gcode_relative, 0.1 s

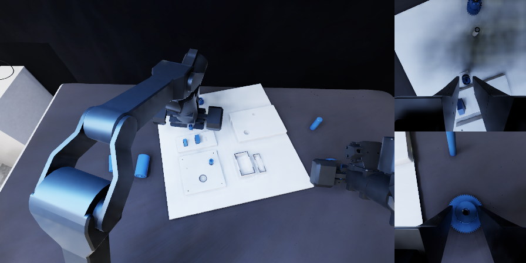R 332 -268 27, 62 -3 -78, -6 -100 -1, 38. L 447 128 38, 21 -2 -98, -10 -99 0, 20. Camera 118 70 538, 52 6 -85, 5 -100 -4

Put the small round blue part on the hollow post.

T1 G91 G1 X-0.1 Y-0.5 Z-0.3 A0.0 B0.0 C0.0 S21.7
T2 G91 G1 X0.4 Y-0.4 Z-0.3 A-0.1 B-0.4 C-0.2 S52.5
